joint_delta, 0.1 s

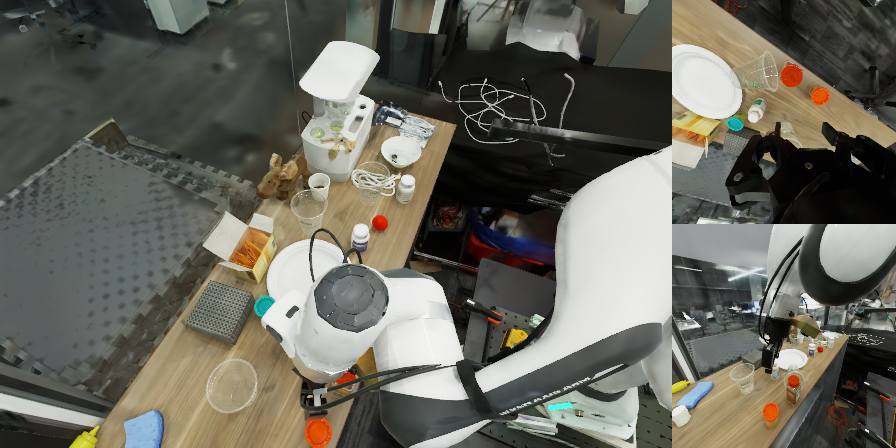R joints 10 2 18 -134 -2 146 -3, 488 262 178, 17 9 -98, -51 86 -1, 69. Camera 387 364 835, 23 -52 -82, -91 -41 0

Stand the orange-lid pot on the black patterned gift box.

R522476520432546593432501
